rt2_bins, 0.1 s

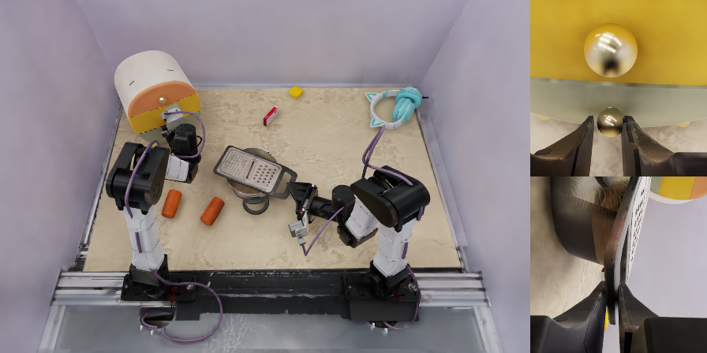R 284 -61 79, 40 89 -22, 9 20 98, 9. L 489 318 69, 83 49 -25, 51 -86 -1, 22. Camera -161 18 974, 47 0 -88, 0 -100 0

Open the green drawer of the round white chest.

0 128 128 128 128 128 128 255 119 124 128 128 128 128 255
